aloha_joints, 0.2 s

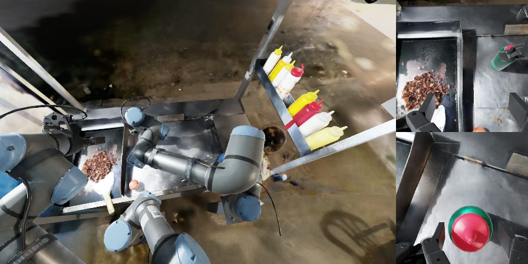R joints -31 -115 -84 -55 78 37, 528 210 197, 31 12 -94, 34 -94 0, 66. L joints -45 -53 -111 -84 70 40, 374 365 420, 49 1 -87, -1 -100 -1, 88. Camera 67 3 982, 46 -15 -88, -17 -98 8
[-0.792, -0.920, -1.942, -1.460, 1.224, 0.707, 1.00, -0.537, -2.014, -1.465, -0.960, 1.357, 0.640, 0.75]

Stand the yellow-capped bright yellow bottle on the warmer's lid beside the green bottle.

[-0.792, -0.920, -1.942, -1.460, 1.224, 0.707, 1.00, -0.537, -2.002, -1.441, -0.994, 1.358, 0.641, 0.76]
